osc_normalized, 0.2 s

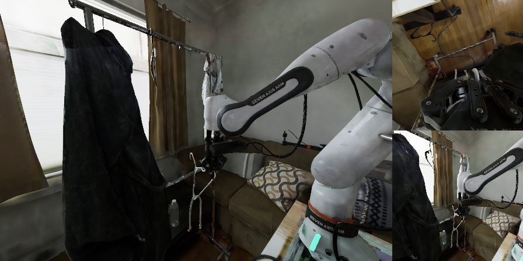R 343 259 554, 3 -3 -100, 26 97 -2, 6. Camera -32 646 862, 78 -60 -19, -61 -79 0

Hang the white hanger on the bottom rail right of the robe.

[0.022, -0.009, -0.122, 0.000, 0.000, 0.000, 1.00]
